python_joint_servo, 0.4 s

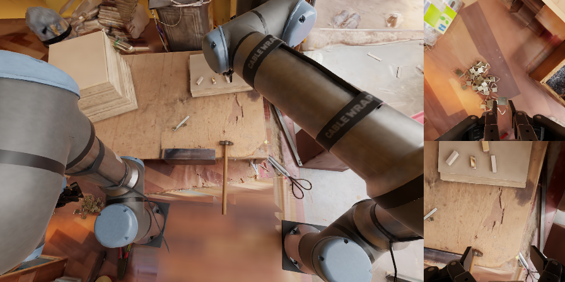R joints -50 -105 -85 -80 90 21, 541 -19 252, 0 0 -100, 32 -95 0, 87. L joints 15 -79 -149 -42 90 57, 53 613 36, 0 0 -100, 74 -67 0, 20. Camera 81 -4 767, 36 11 -93, 13 -99 -7
right.servo_j([-0.866, -1.833, -1.480, -1.400, 1.570, 0.374])
right.gripper.move(0.087)
left.servo_j([0.269, -1.376, -2.597, -0.738, 1.572, 1.003])
left.gripper.move(0.020)

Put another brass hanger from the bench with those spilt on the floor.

right.gripper.move(0.088)
left.servo_j([0.373, -1.896, -2.636, -0.179, 1.573, 1.107])
left.gripper.move(0.000)
